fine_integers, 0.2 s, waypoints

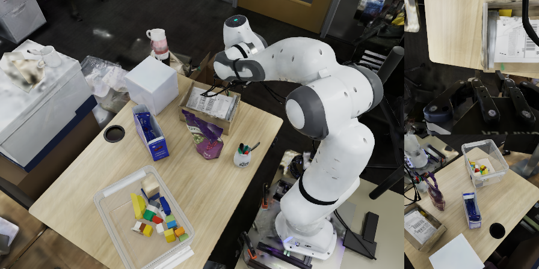R 401 -372 194, -8 -10 -99, 99 5 -8, 31. Camera 144 478 1163, 25 -49 -83, -89 -45 0
40064,-37199,19421,21430,22703,-2021,3130

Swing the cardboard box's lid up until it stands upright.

40006,-37254,17770,21566,22835,-2207,3086
